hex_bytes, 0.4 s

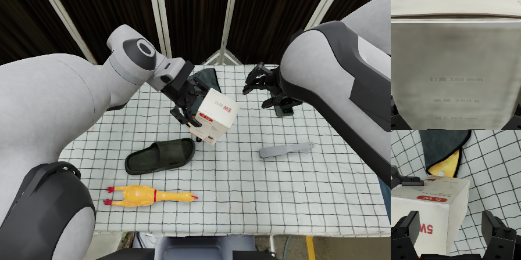R 161 491 292, -38 91 15, 83 41 -39, 56. L 33 617 307, 71 57 -40, -48 -2 -88, 81. Camera 824, 0 93 38, 100 0 0

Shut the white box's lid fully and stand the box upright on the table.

8FDD246C0566899A250136CF70AC3F7369E88D62D3
